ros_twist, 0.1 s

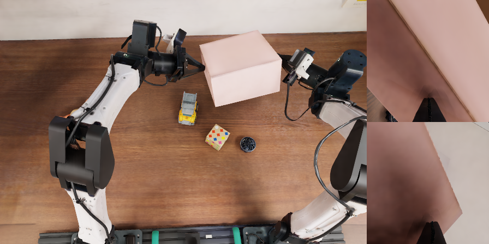R 483 -243 227, 61 79 -2, 64 -49 59, 0. L 459 -37 209, 8 -94 -34, -17 -34 92, 0. Camera 68 27 788, 37 -1 -93, -4 -100 0

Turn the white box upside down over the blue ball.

right_twist: {linear: {x: 0.020, y: -0.019, z: 0.000}, angular: {x: -0.13, y: -0.27, z: -0.02}}
right_gripper: {position: 0.000}
left_twist: {linear: {x: 0.016, y: -0.011, z: -0.008}, angular: {x: 0.17, y: -0.20, z: -0.13}}
left_gripper: {position: 0.000}
